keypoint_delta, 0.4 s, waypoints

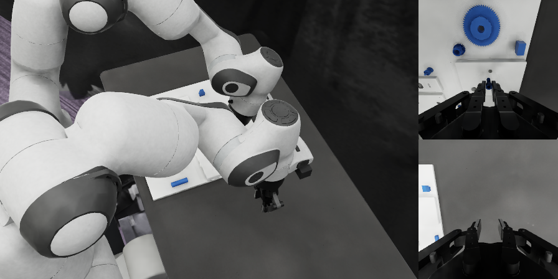R 127 953 524, 0 100 0, 36 0 -93, 32. L 39 1067 786, -34 94 -8, 33 4 -94, 11. Camera 1140, 0 80 59, 100 0 0

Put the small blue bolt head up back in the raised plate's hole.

R500500500502500496498500504 L506503502502501510508502489
